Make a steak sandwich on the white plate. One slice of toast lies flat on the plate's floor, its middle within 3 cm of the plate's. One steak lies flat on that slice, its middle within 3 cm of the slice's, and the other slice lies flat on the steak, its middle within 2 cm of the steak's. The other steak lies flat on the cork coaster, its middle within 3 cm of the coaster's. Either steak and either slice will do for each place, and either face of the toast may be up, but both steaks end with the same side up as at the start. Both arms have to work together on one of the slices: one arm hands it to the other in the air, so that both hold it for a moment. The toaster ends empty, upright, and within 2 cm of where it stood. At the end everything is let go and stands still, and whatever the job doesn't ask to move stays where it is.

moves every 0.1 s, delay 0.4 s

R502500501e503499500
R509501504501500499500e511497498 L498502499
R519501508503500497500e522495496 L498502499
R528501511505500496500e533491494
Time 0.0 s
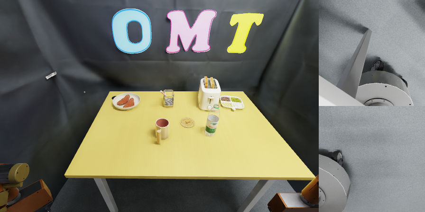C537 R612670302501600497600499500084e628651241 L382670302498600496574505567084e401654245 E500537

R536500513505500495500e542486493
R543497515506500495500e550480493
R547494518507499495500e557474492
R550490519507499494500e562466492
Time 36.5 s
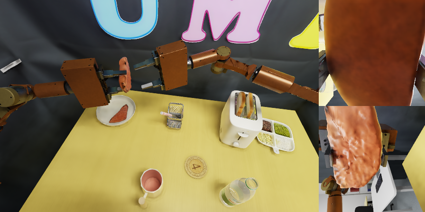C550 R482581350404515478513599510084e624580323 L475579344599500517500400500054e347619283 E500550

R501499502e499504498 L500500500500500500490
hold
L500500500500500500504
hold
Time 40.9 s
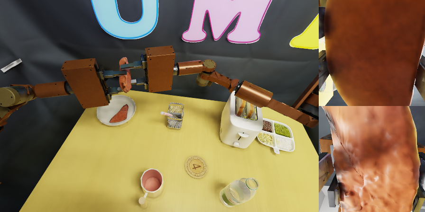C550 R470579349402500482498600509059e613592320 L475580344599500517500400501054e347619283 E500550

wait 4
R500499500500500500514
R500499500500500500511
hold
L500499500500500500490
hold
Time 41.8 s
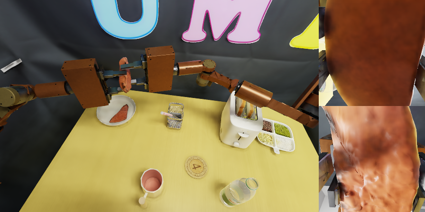C550 R470579349402500482498600508062e613592320 L475580344599500517500400501054e347619283 E500550

L500500500500500500504
R500500501
R500500502 L500499500500500500490
R499499503499500499500
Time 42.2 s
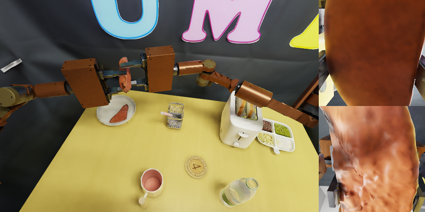C550 R470579349402500482498600508070e613592320 L475580344599500517500400500054e347619283 E500550

R499499503 L500500500500500500504
R500499502499500500500
R500500502 L500500500500500500490
R499500503498500500500
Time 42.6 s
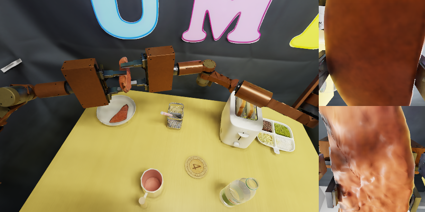C550 R471579350402501483499600507070e613592320 L475580345599500517500400500054e347619283 E500550

R499500502 L500500500500500500504
hold
L500500500500500500490
R500499500500500500474
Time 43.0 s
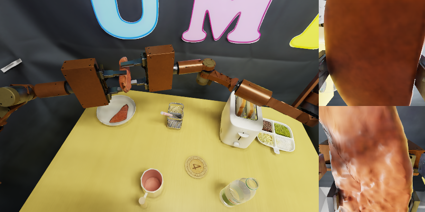C550 R470579351402500482499600506070e613592320 L475580345599500517500400500054e347619283 E500550

R500499500500500500474 L500499500500500500504
R500500500500500500489
R500500500500500500491 L500500499500500500490
R500499500500500500492
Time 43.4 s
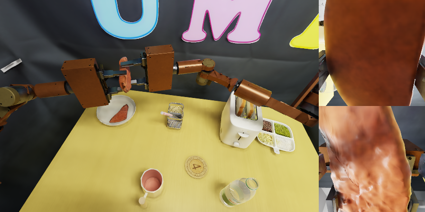C550 R470579351402500482499600505055e613592320 L475580345599500517500400501054e347619283 E500550

R500499500500500500492 L500500500500500500504
hold
L500499500500500500490
hold
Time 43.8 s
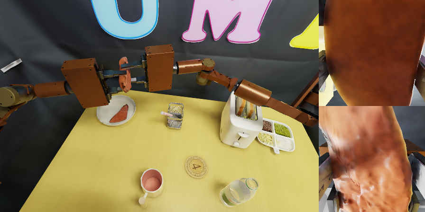C550 R470579351402500482499600505052e613592321 L475580344598500517500400501054e347619283 E500550

L500500500500500500504
hold
L500500500500500500490
L500500500500500500528
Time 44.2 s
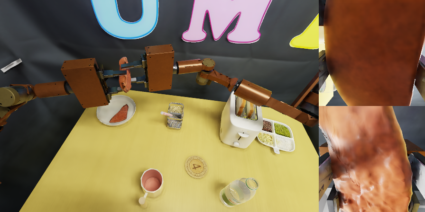C550 R470579351402500482499600505052e613592321 L475580344598500517500400501054e347619283 E500550

L500500500500500500529
L500500500500500500514
hold
hold
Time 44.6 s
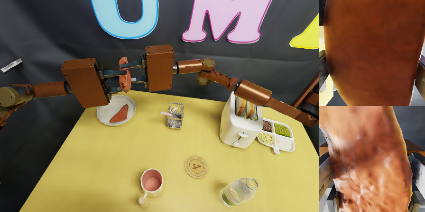C550 R470579351402500482499600505052e613592321 L475580344598500517500400501068e347619283 E500550

hold
L498499499
L496499499
L492500499
L488500498
L487500497
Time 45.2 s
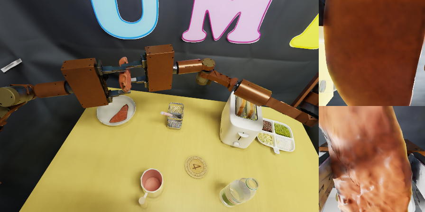C550 R470579351402500482499600505052e613592321 L475579344598500517500400501082e347619282 E500550

L491500498
L492498499
L491496499
L491495499
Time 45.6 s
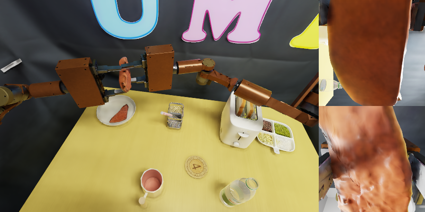C550 R470579351402500482499600505052e613592321 L471579344598500517500400500082e344619281 E500550

L493496498
L494496498
L494496499
L494497499
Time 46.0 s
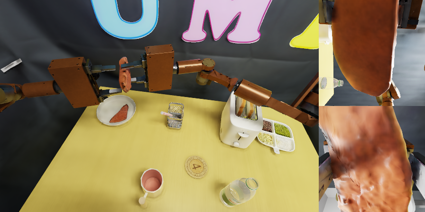C550 R470579351402500482499600505052e613592321 L468578343598500518500400500082e342618279 E500550

L495497499
L496498500
L490493499
L485488497
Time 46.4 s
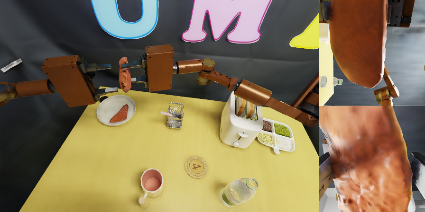C550 R470579351402500482499600505052e613592321 L465576343598500518500400500082e340617278 E500550

L490492498
L497498499
hold
hold
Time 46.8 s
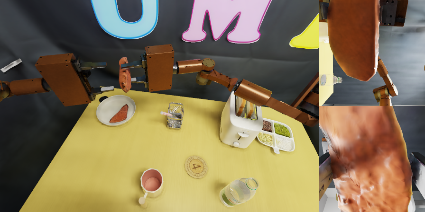C550 R470579351402500482499600505052e613592321 L461573342598500517500400500082e338616278 E500550

hold
R500503497500499499490e500500500
R501508487501496497490e502500500
R503517474502494493490e504500499
R505527464502491490490e506501499
R509536456503489487490e507501498
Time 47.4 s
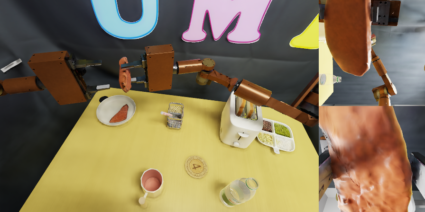C550 R470579351402501482500600505052e613592320 L460572342598500518500400500082e337615277 E500550

R514545450504488483490e509502498
R521553448505488480490e510502498
R528559450506489478490e512502497
R536563454506490475490e512502497
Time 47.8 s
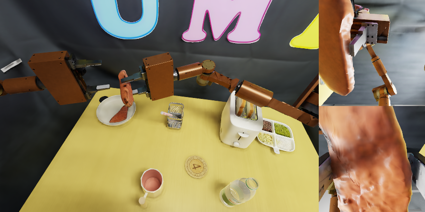C550 R472588339405512472510599508052e614592320 L460572342598500518500400500082e337615277 E500550

R543565460507491473490e512501497
R549565468509494473490e513501497
R554562477511496473490e514502496
R557557486512499473490e513502496
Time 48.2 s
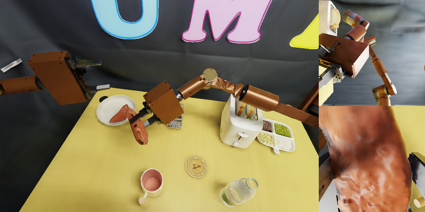C550 R482611317420543459538590519052e619592319 L460572342598500518500400500082e337615277 E500550

R556549495512501475490e512501496
R554541502513503478490e512501496
R550533506513505480490e511501496
R545525509513505483490e509500497
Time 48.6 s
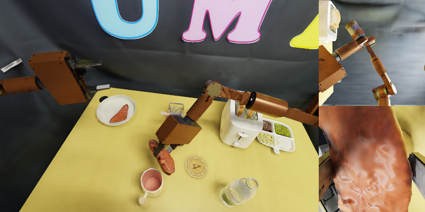C550 R507641305451580464572560535052e624593318 L460572342598500518500400500082e337615277 E500550

R538518511512505486490e508500498
R530513510510505490490e506500498
R521508508507503493490e505500498
R513504504504502496490e502500499
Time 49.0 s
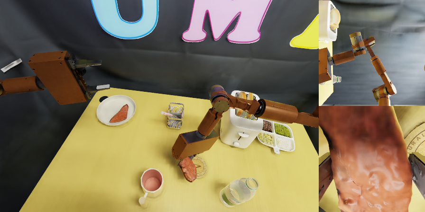C550 R528656307476596484588529539052e629594316 L460572342598500518500400500082e337615277 E500550

R504501502e501500500
hold
hold
hold
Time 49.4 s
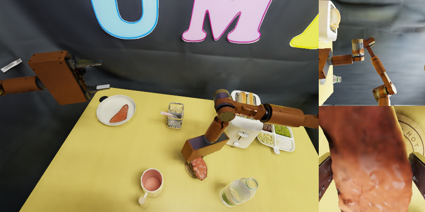C550 R537660311486599495592515536052e631594316 L460572342598500518500400500082e337615277 E500550

hold
R501504500
R501508500
R501512500
R501514500
R501510499
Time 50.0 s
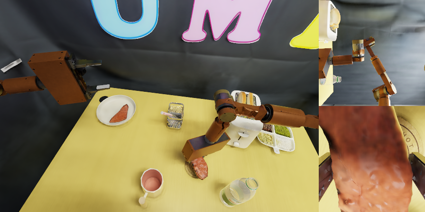C550 R538660311487599496592514536052e631594316 L460572342598500518500400500082e337615277 E500550

R500510499
R500512500
R500510500
R500505500
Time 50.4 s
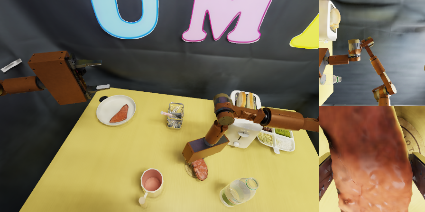C550 R539665311487599496593514535052e632596314 L460572342598500518500400500082e337615277 E500550

R500502500
R500501500500500500516
R500501500500500500516
R500500500500500499506
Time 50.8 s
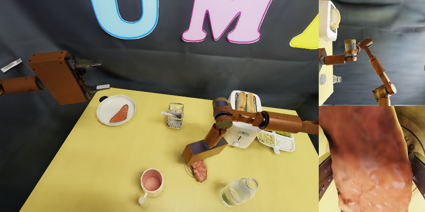C550 R539669311487599496593514535052e632597313 L460572342598500518500400500082e337615277 E500550

Re499496503
R500486500
R500472501
R499458501
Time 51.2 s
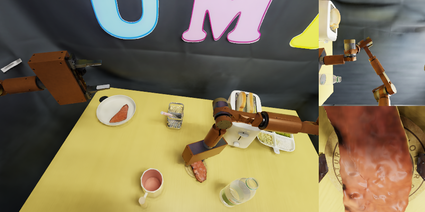C550 R538669311487599496593514535067e632597313 L460572342598500518500400500082e337615277 E500550

R500449501
R504446506500501500516
R508447509500503500516
R517453518501507499505
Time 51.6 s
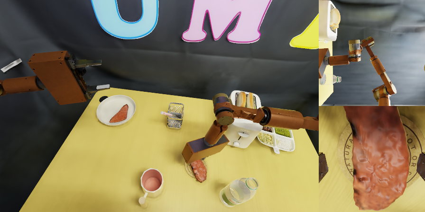C550 R538661311487599495592513536067e631593316 L460572342598500518500400500082e337615277 E500550

R524458525501509498500e518463506
R527462529500510497500e520463504
R528463530500511497500
R524469524500509498500
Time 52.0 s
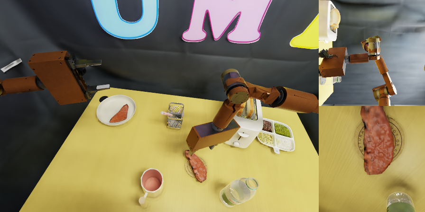C550 R542638314487599496594513531083e634580320 L460572342598500518500400500082e337615277 E500550

R519475519500507498500
R510487510500504499500
R503497503
hold
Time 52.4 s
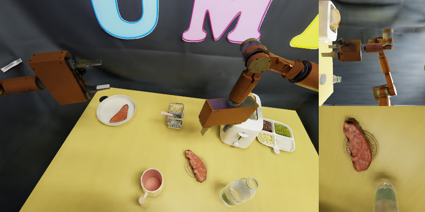C550 R553622326490599498598510517083e641569321 L460572342598500518500400500082e337615277 E500550

hold
hold
hold
hold
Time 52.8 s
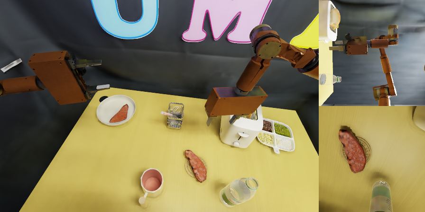C550 R555620328491600498599509514083e644563321 L460572342598500518500400500082e337615277 E500550

hold
hold
R516482521501507498500e506491499
R549447555501520495500e519474495
R557437557500522496500e522471494
R531466527500511499500e513485496
R507493504
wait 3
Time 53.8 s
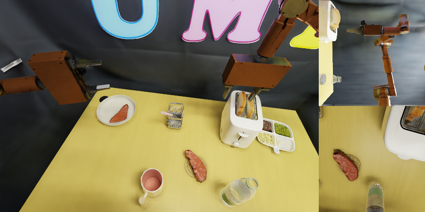C550 R572602345496600500600504491083e649557320 L460572342598500518500400500082e337615277 E500550

hold
R508508512500504500500e504501498
R529527536500513498500e513502492
R551542552500520496500e520502489
R549536542500517496500e517502490
R524517517500507498500e507501496
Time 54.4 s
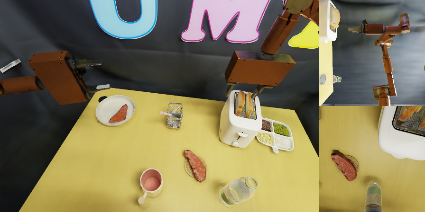C550 R573602347495600500599504489083e651557318 L460572342598500518500400500082e337615277 E500550

R505503503
hold
hold
hold
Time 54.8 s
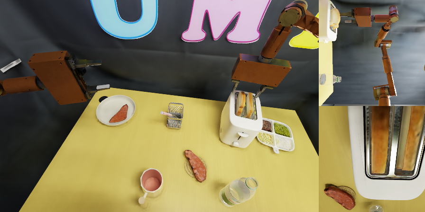C550 R589615363500600500595500469083e656558315 L460572342598500518500400500082e337615277 E500550

L503509503501502504500e500495506
L506531509503505514500e499482519
L503552517505509525500e497468531
L493559523506510530500e497459536
L482549524505508527500e497460530
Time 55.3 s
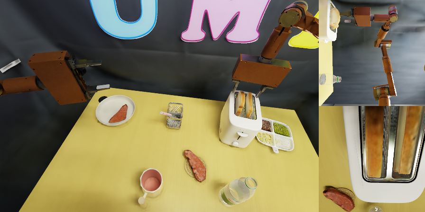C550 R589615363500600500595500469083e656558315 L460574342599501517501400500082e337614278 E500550

L483530517503505517500e497473519
L492510508501502507500e499488508
L498501502
hold
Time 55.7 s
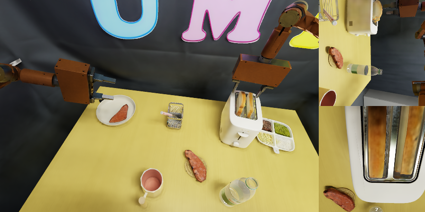C550 R589615363500600500595500468083e657558315 L458598350592539505539408490082e336602289 E500550

hold
hold
L502510503501501503500e505501504
L507538512502504511500e518503514
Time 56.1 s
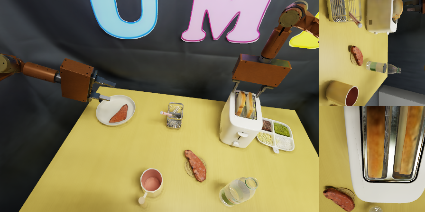C550 R589615363500600500595500469083e656558315 L456600352590544504544411489082e336597293 E500550

L511571521504508521500e536503526
L510593526505511531500e552501535
L503600528506514538500e563496539
L492591529508517542500e570490539
L480569531508517543500e570486534
L473543531507514540500e564483527
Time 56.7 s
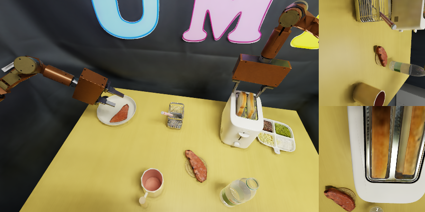C549 R588615364500600500595500468083e655557316 L457627361572569498567429479082e348597304 E500550

L475519527506510532500e551484518
L484505517504506519500e531490510
L495500507502503507500e512496504
hold
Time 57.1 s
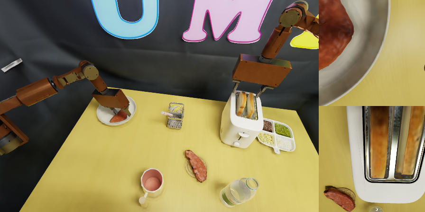C549 R588615364500600500595500468083e655557315 L449659373517598496588483455082e372593317 E500550

hold
hold
hold
R501505501500500499460 L498505500500500501491
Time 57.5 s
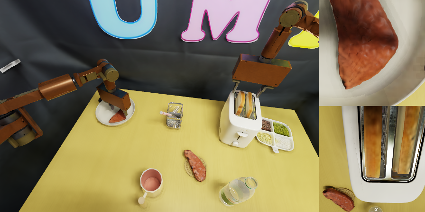C550 R589615363500600500595500468083e657558315 L446661376501600499587499450082e384590319 E500550

R502509502499500499460 L497510501500500501491
R501512501499500500478 L497513501
R500514501500500500494 L498514500
R500511500 L499510500
R500510500 L500510500
